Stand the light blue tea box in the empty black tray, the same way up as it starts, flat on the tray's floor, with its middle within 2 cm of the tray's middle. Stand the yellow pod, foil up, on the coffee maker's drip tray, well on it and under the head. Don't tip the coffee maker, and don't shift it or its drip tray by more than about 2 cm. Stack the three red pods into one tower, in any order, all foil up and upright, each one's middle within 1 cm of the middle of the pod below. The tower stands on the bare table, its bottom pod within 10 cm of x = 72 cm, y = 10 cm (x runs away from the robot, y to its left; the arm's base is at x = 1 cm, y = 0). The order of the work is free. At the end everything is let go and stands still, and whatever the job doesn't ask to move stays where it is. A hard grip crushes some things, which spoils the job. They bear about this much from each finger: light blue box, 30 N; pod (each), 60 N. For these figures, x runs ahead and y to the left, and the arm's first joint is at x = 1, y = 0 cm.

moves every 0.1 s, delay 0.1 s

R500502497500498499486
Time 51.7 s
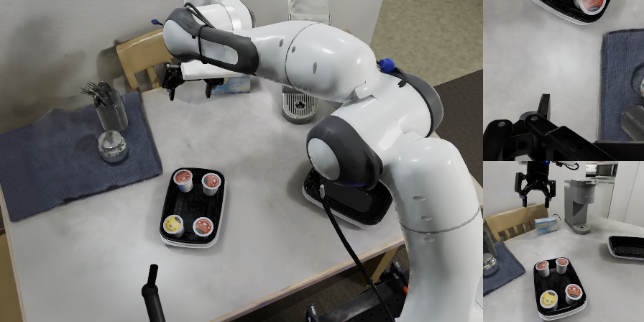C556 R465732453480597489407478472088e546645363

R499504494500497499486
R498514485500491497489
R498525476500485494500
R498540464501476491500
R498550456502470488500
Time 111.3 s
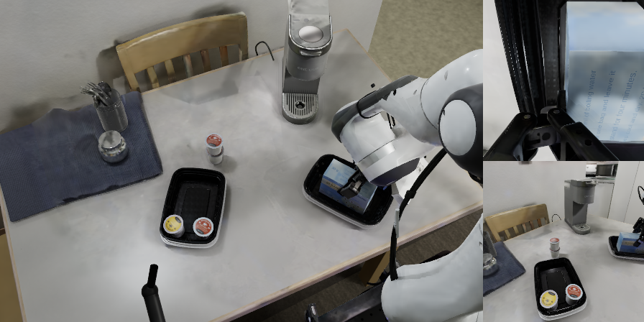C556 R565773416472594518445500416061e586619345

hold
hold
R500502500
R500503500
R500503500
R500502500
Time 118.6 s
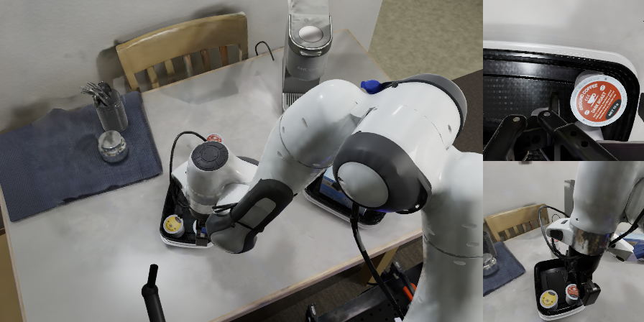C556 R474776388490599507493506400073e549628346

hold
hold
hold
hold
R501500499501500500460
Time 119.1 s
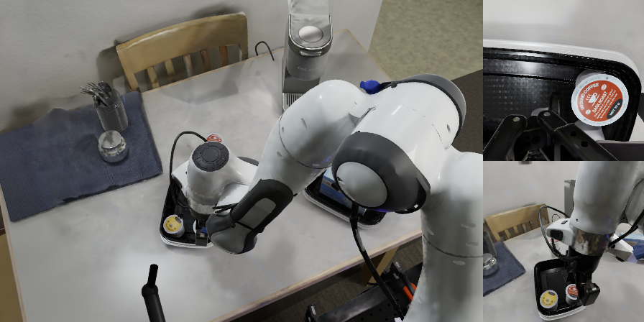C556 R473776388490599507493506400073e549628346

R501500499501500500460
R501500499500500500460
R501500498500500500460
R501500499500500500460
R501500499500500500460
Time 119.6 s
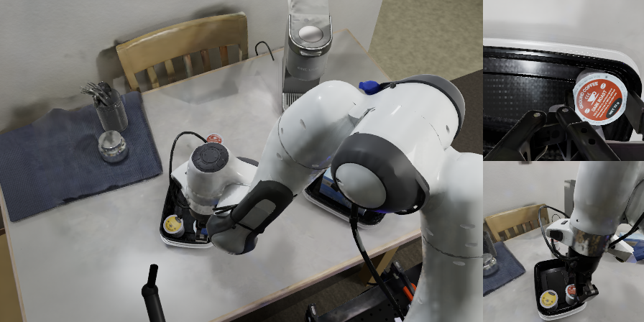C556 R473776388490599508493507400050e548628346

R501500499500500500460
R501500499500500500460
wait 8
R501492499
R501485499
R501471499
R501458500
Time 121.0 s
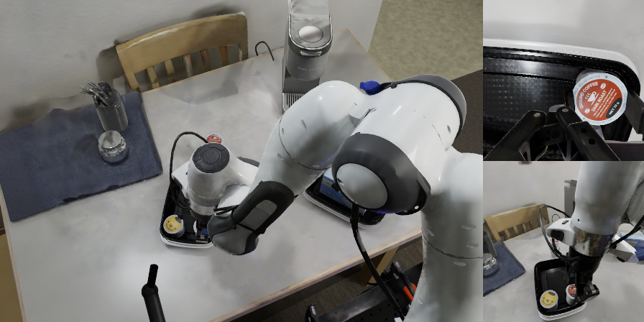C556 R473775387489599508493507401050e549627345

R503449511499498499490
R505445520499495498490
R508446542498488497490
R507449560497482497490
R505459575496476496490
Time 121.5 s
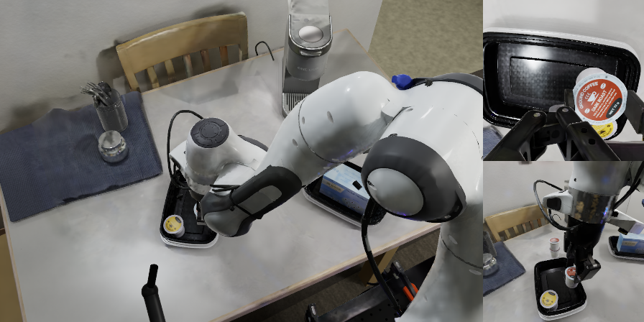C556 R475760394491599509499509400050e556622340

R501469582495471496490
R497483583494468496490
R492495583492466496490
R489502578493468497490
R488505575494471497490
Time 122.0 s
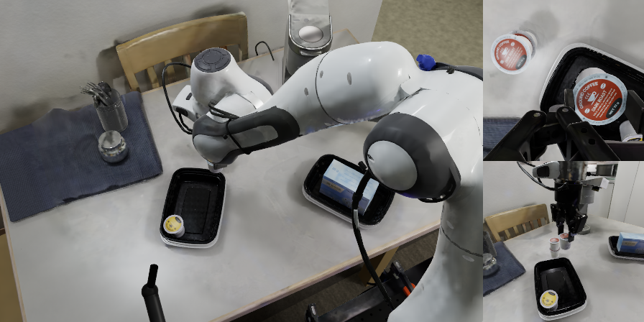C556 R481749423498600505534505406050e559625349

R489505565495476498490
R490503556496481498490
R490502542496486499490
R491502531497490500490
R492501520497493501490
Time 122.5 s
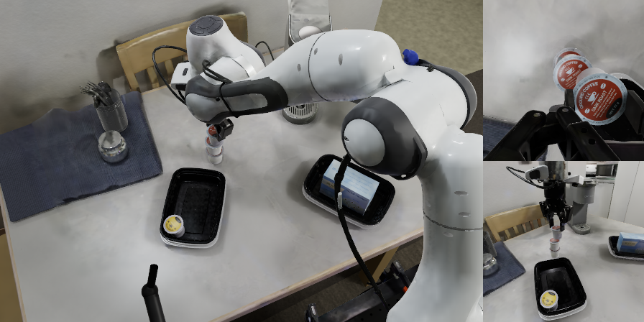C556 R481750443502600502555501417050e557637362

R494500512498495501490
R495499508498496501490
R496498506498497501490
R496498505498497501490
R496498505498497501490
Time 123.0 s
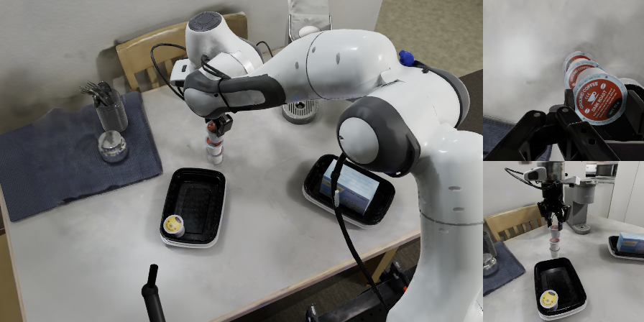C556 R480751445502600502557500418050e556639364

R496499504498498501490
R496500502
R497500501
R498500499
hold
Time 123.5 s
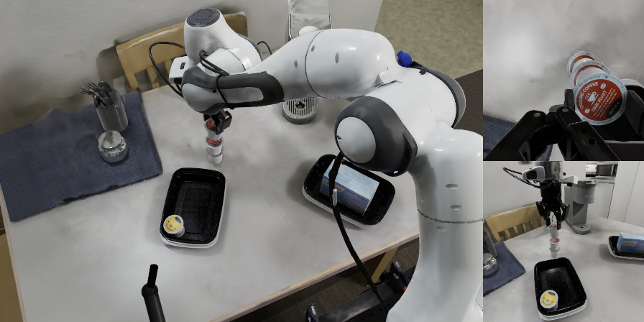C556 R479751447501600500559500420050e556641365

hold
R500499498
R500499498
R500499498
hold
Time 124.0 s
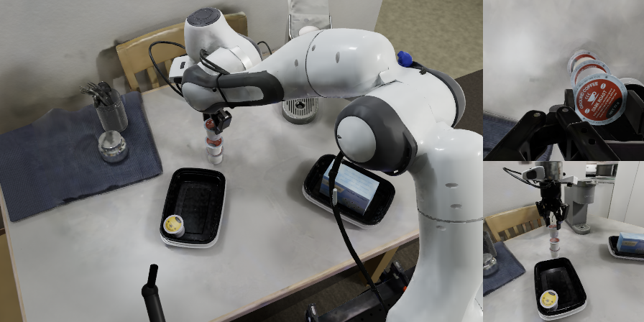C556 R479751447501600500559499419050e556641365

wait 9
R501502500
R501505500
R501508500
R501511500
R501513501501500500490
R500512502
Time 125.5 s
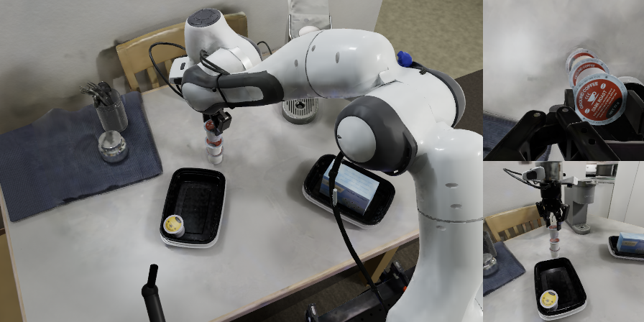C556 R479751446501600499559499419050e556641365

R499510504
R499509505
R498508506
R498507506
R498507506
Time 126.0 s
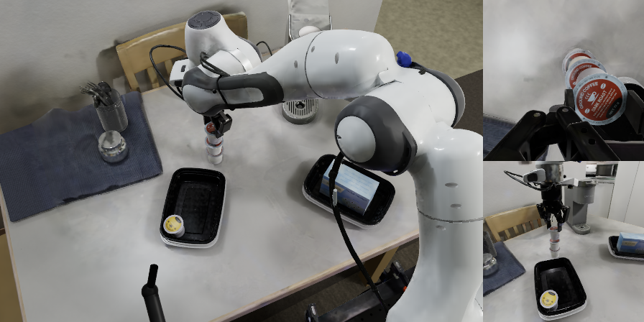C556 R479752446501600499559498419050e556641366

R499507505
R499505503
R499502502
hold
hold
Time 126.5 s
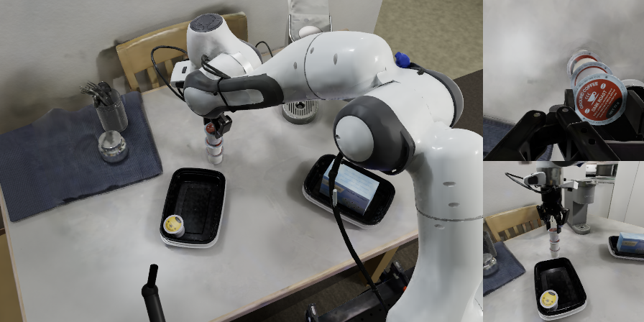C556 R479754447500600499559500419050e556642366

hold
hold
hold
R501498501
hold
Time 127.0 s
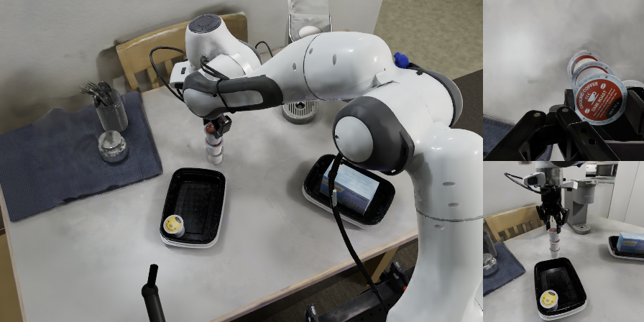C556 R479754447500600500560500420050e555642366

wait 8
R501502499
R501504499
R501504499
R500504499
R500503499500500500524
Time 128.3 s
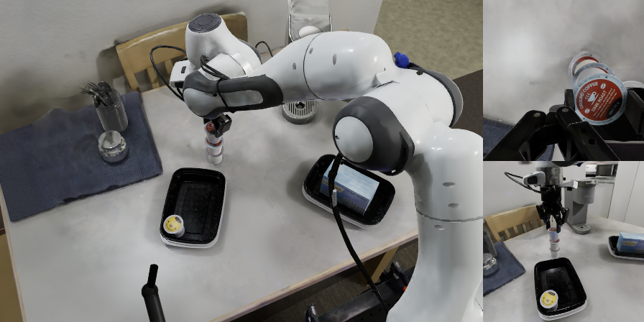C556 R479754447501600501559500419050e555642366

R500503499500500500525
R500503499500500500524
R500503499500499500517
R500503499500499500509
R500503499
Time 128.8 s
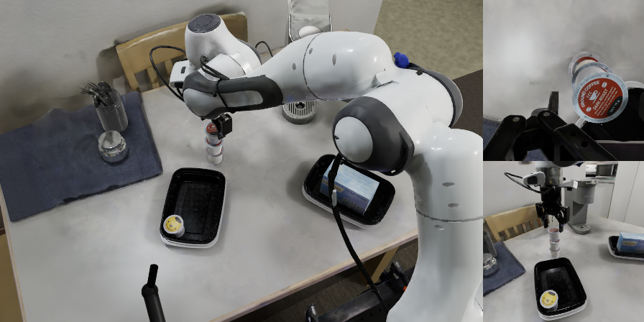C556 R479754447501600501559500419074e555642366

R500503499
R500502499
hold
hold
hold
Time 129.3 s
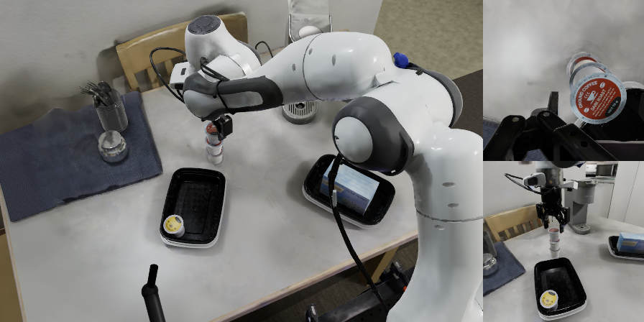C556 R479755447501600501559500420074e555642366

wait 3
R500493501
R500486501
R500479500501498499500
R501472499502496497500
R501473494507487492500
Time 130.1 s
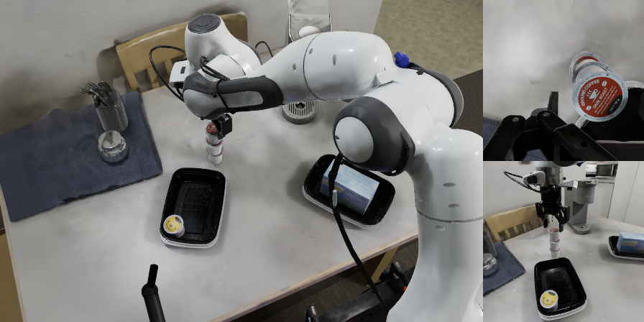C556 R479753447501600502560501420074e555641365

R501476487511479486500
R499488476516471481500
R499498467519466479500
R498509461522463480500
R498514458523462483500
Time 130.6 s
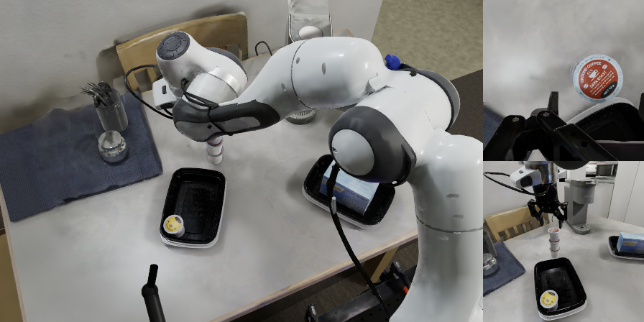C556 R476749443515596524582501443074e551637359

R499516456522465486500
R500515455521468489500
R499512456520471493500
R497509457519473495500
R496507458518475497500
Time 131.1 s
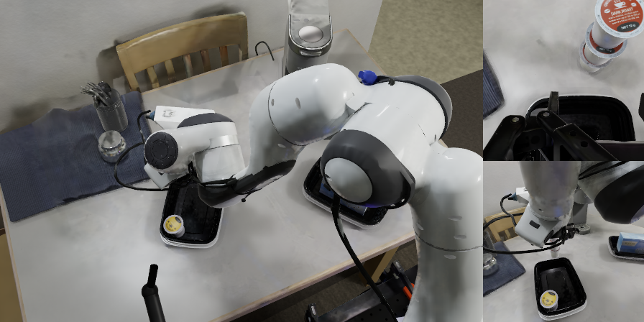C556 R471759427511582556599495488074e546632349

R493505459517476499500
R490503458517476500500
R488502456516476501500
R485500453517475503500
R483498451518474504500
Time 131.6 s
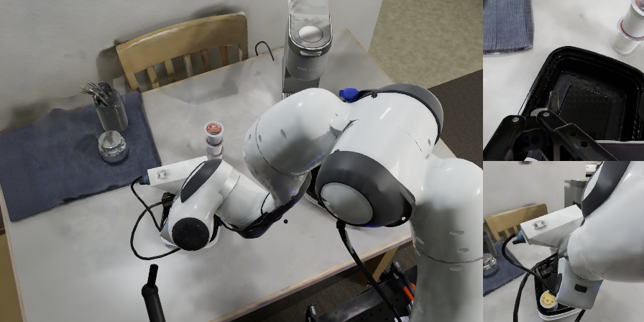C556 R466766409489569572597491524074e542630342

R481494452518475506500
R480491453517476507500
R479489460515480508500
R480489467513483509500
R482490481509489508500
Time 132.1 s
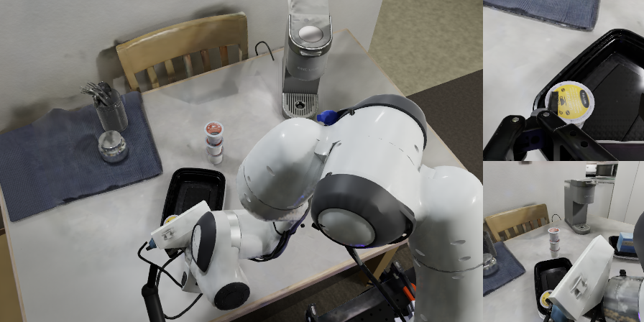C556 R460769389461554574584486553074e538630336

R485493492506493507500
R488493500504497506500
R490493504503500505500
R491492505503501505500
R491492505503501505500
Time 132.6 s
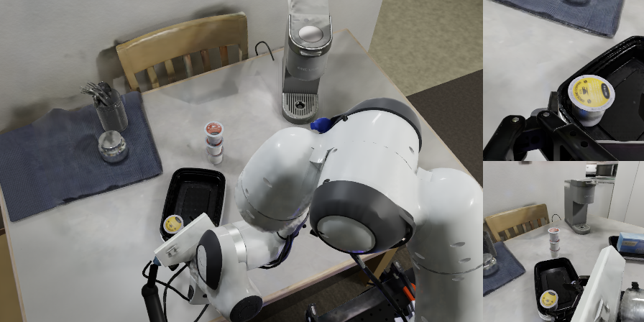C556 R458770385453550573579486560074e537630334

R491492504503501505500
R491493504502501504500
R492494503501501504500
R494496502
R495498502
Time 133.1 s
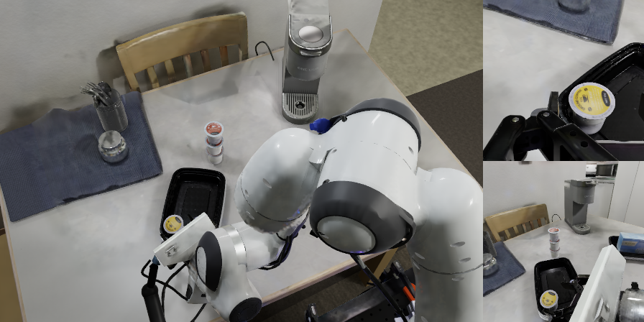C556 R456768385452547574579487559074e537630334

R497499502
R498501502
hold
hold
hold
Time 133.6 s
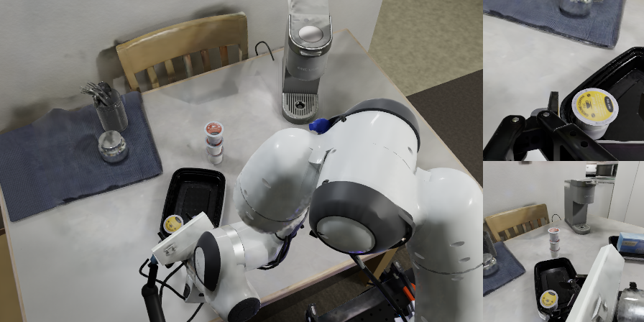C556 R455767386452546574580488559074e536630334

hold
hold
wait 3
R498505504501500500500
R496509507
R495513510502500500500
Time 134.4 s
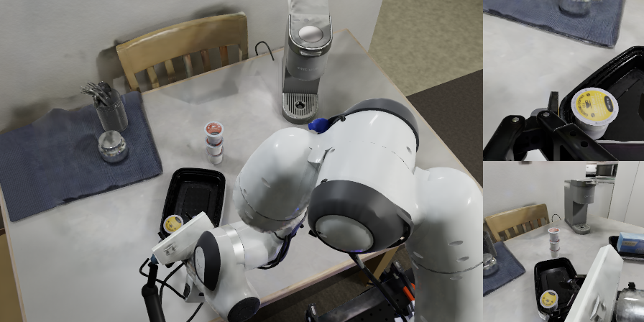C556 R455768386452546574580488559074e536631335

R495514511
R496513511
R497511510502500501500
R497509510
R497508509
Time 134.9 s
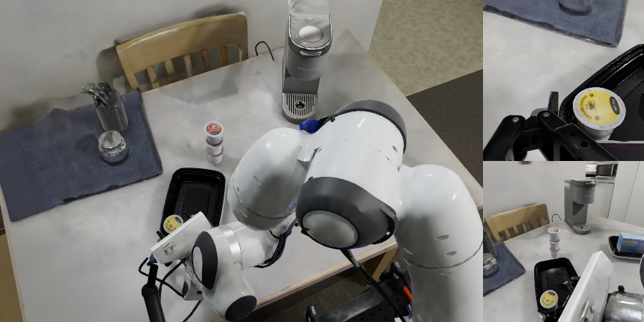C556 R454772389451545575579487559074e533635338

R497508509502501501500
R498506508
R499504506
R500502504
R501500503
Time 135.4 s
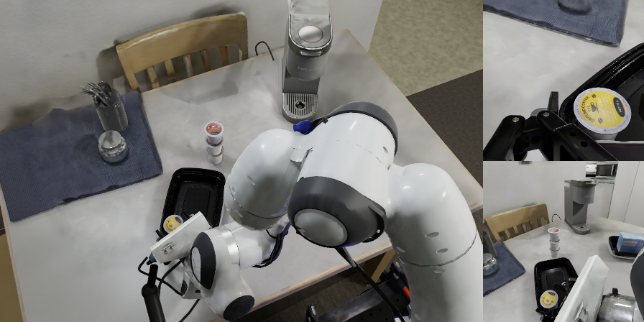C556 R453774391451544575580488559074e532637339

R501499503
R501499502
hold
hold
hold
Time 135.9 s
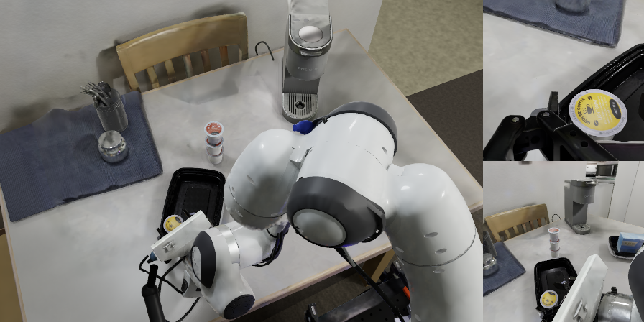C556 R453774392452543576580487558074e531637340

hold
hold
hold
hold
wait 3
R501500500500500500460
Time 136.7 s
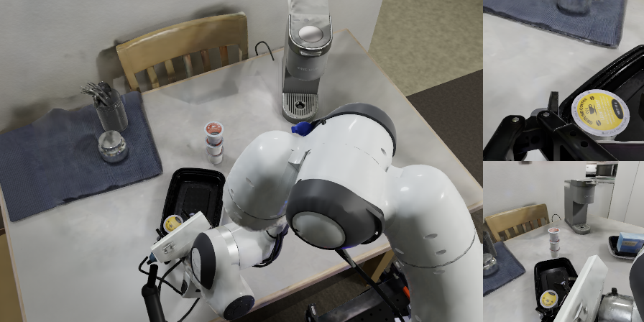C556 R453774392451543576580487559074e531637339

R501500500500500500460
R501500500500500500460
R501500500500500500460
R501500500500500500460
R501500500500500499460
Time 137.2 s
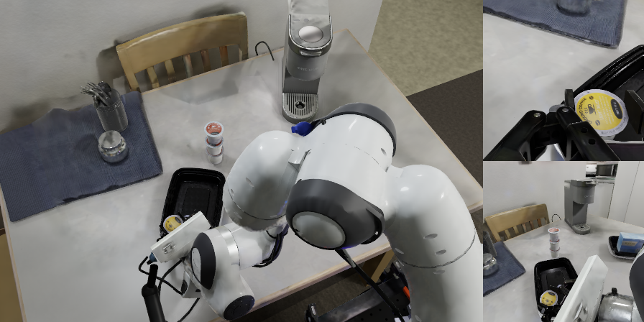C556 R453774392451543576580487559050e531637339

R501500500500500499460
R501500500500500499460
hold
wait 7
R501493500
R501486500
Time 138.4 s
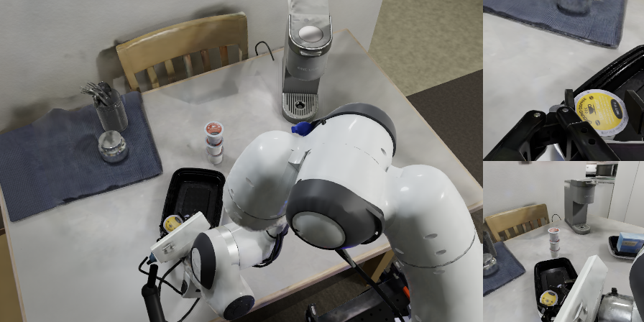C556 R453774392451543576580487559050e531637339

R501471500
R502458500
R508453506
R516454512499502501490
R532462529499505501490
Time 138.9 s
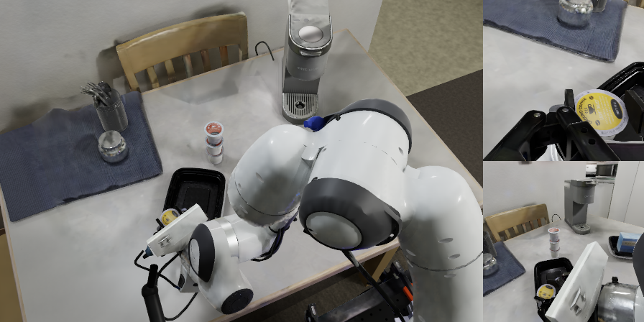C556 R452766393451543576579487559050e536632337

R546471543499507501490
R556481556499509501490
R560488562499509502490
R561493564499509504490
R559497563498510505490
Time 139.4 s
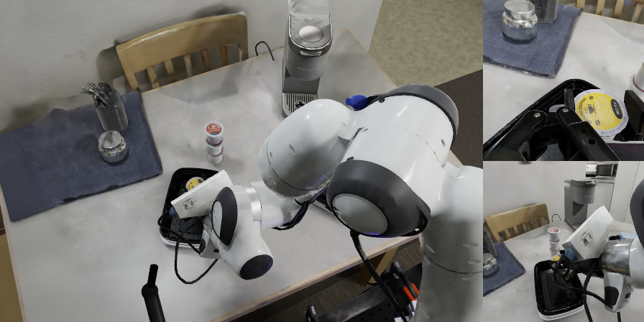C556 R470758412460543581585486550050e545626338

R557499563498511505490
R555500563498512505490
R552501564498513506490
R549503567498514506490
R548506569499515507490
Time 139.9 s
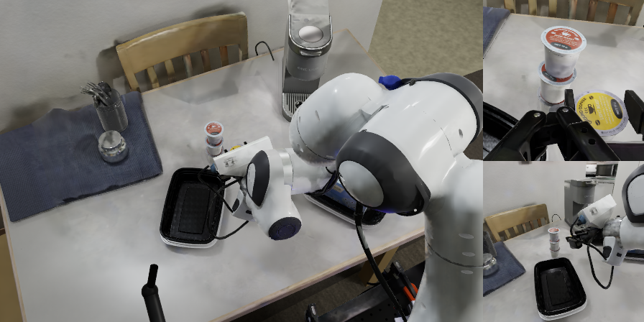C556 R496757437473542587593488534050e552626345

R548508570499515507490
R549511571499516507490
R549512572499516507490
R550513572499516506490
R550514571499516506490
